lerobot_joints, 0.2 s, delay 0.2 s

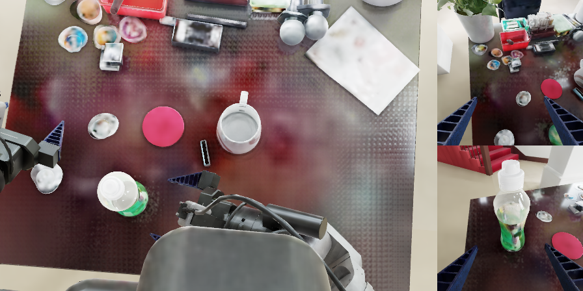R joints 0 -30 44 -122 -53 40 -135, 202 97 148, 20 89 -40, 97 -22 -1, 103. L joints 26 37 27 -141 56 59 96, 336 327 248, 77 -20 -61, -25 -97 1, 103. Camera 134 -10 1159, 19 1 -98, 8 -100 0
{"right_j1.pos": 0.1, "right_j2.pos": -29.7, "right_j3.pos": 43.9, "right_j4.pos": -121.8, "right_j5.pos": -52.6, "right_j6.pos": 40.1, "right_j7.pos": -135.4, "right_grip.pos": 100, "left_j1.pos": 25.5, "left_j2.pos": 36.8, "left_j3.pos": 26.7, "left_j4.pos": -141.2, "left_j5.pos": 55.8, "left_j6.pos": 59.4, "left_j7.pos": 95.7, "left_grip.pos": 100}

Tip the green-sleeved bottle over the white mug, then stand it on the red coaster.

{"right_j1.pos": -0.5, "right_j2.pos": -28.3, "right_j3.pos": 44.4, "right_j4.pos": -120.4, "right_j5.pos": -51.7, "right_j6.pos": 40.1, "right_j7.pos": -135.2, "right_grip.pos": 100, "left_j1.pos": 25.5, "left_j2.pos": 36.8, "left_j3.pos": 26.7, "left_j4.pos": -141.2, "left_j5.pos": 55.8, "left_j6.pos": 59.4, "left_j7.pos": 95.7, "left_grip.pos": 100}
